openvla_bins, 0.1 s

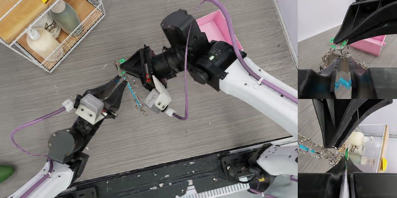R -61 -78 565, -88 31 37, -46 -35 -81, 4. L -77 -45 582, 56 -83 0, 83 55 -11, 12. Camera 764, 0 -18 -98

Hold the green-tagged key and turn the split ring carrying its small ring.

128 128 128 128 128 128 0 128 128 128 128 128 128 36
